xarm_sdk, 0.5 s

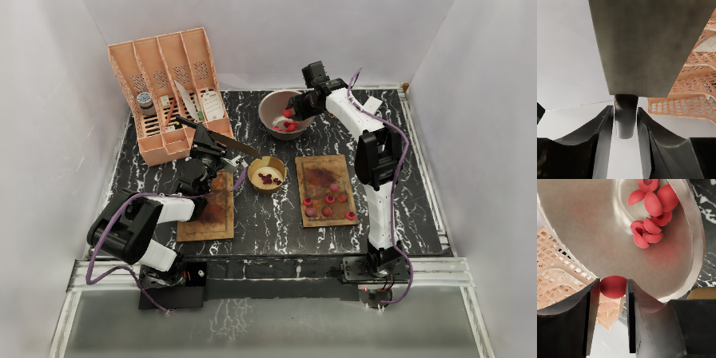R 512 -80 145, 50 22 -84, -78 -30 -54, 26. L 379 208 228, 99 -16 5, 9 30 -95, 22. Camera -203 23 971, 48 -1 -88, -4 -100 -1
right.set_servo_cartesian([512.1, -79.7, 145.3, -147.2, 1.0, -68.1])
right.set_gripper_position(244)
left.set_servo_cartesian([379.2, 208.3, 228.3, -87.3, 18.3, -98.4])
left.set_gripper_position(202)

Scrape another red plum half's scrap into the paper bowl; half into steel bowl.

right.set_servo_cartesian([532.1, -79.5, 131.2, -145.2, 1.0, -67.3])
right.set_gripper_position(394)
left.set_servo_cartesian([379.2, 208.2, 228.3, -87.3, 18.3, -98.3])
left.set_gripper_position(0)
